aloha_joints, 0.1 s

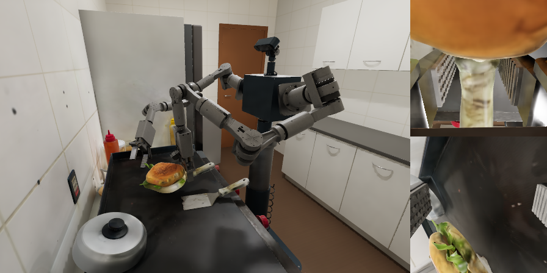R joints -26 90 65 -41 73 50 56, 671 99 250, 33 71 -62, -43 -47 -77, 78. L joints 16 78 -56 -72 -70 117 -64, 488 259 243, -11 -2 -99, 6 -100 1, 34. Camera 660 927 657, -32 -88 -34, -94 34 0
[0.279, 1.364, -0.970, -1.260, -1.221, 2.038, -1.115, 0.42, -0.457, 1.578, 1.131, -0.716, 1.267, 0.871, 0.983, 0.97]

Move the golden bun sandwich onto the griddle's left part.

[0.339, 1.278, -1.074, -1.282, -1.204, 2.065, -1.330, 0.00, -0.457, 1.578, 1.131, -0.716, 1.267, 0.871, 0.983, 1.00]
